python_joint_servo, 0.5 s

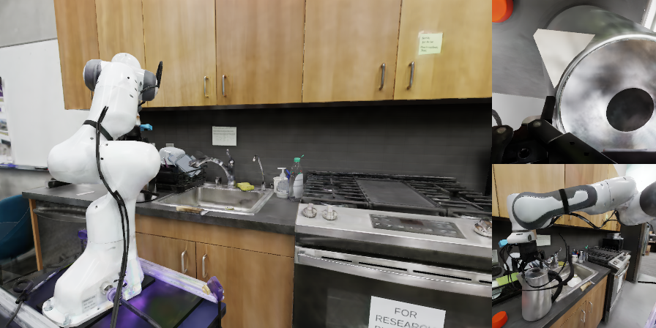R joints 36 28 16 -80 -14 103 -147, 470 490 349, 2 -10 -99, 35 -93 11, 89. Camera -374 -591 501, 88 45 -14, 46 -89 0
arm.servo_j([0.626, 0.491, 0.282, -1.396, -0.237, 1.799, -2.566])
arm.gripper.move(0.089)

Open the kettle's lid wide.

arm.servo_j([0.590, 0.456, 0.300, -1.471, -0.249, 1.860, -2.596])
